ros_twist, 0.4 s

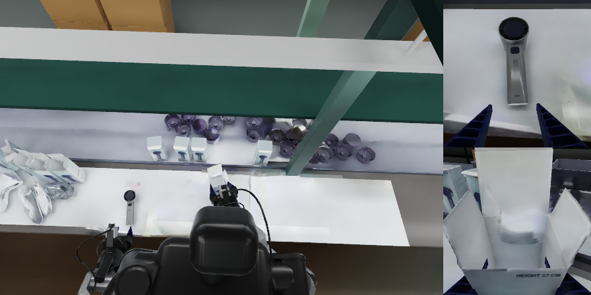R 403 4 136, 87 41 -26, 43 -90 0, 68. L 185 430 76, 81 8 -57, 8 -100 -3, 55. Camera -16 -16 1304, 47 1 -89, 4 -100 1

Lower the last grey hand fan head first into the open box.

right_twist: {linear: {x: 0.001, y: 0.000, z: 0.001}, angular: {x: 0.00, y: 0.00, z: 0.00}}
right_gripper: {position: 0.065}
left_twist: {linear: {x: -0.015, y: -0.002, z: -0.009}, angular: {x: -0.04, y: -0.01, z: 0.03}}
left_gripper: {position: 0.055}
